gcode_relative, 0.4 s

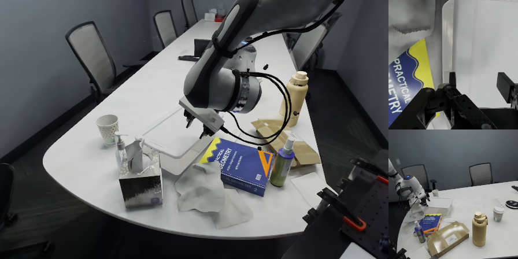R 632 156 149, 38 9 -92, 87 29 39, 56. Camera 142 573 606, 63 -53 -57, -63 -77 2

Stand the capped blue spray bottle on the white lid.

G91 G1 X-76.2 Y-52.0 Z36.5 A-2.4 B7.3 C0.8 S56.2
